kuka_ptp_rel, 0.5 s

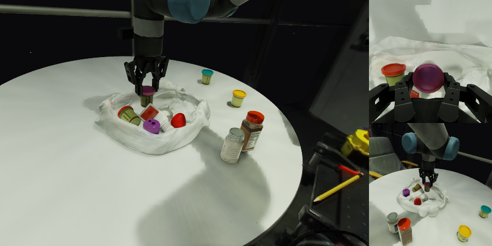R joints -189 -50 86 -125 -90 1, 703 27 90, 0 0 -100, -17 -98 0, 47. Camera 299 457 383, 42 -70 -57, -80 -58 12

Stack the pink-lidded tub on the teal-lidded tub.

PTP_REL {A1 -1.16, A2 -2.42, A3 -1.22, A4 3.66, A5 0.00, A6 -1.16}
GRIP(6.8)
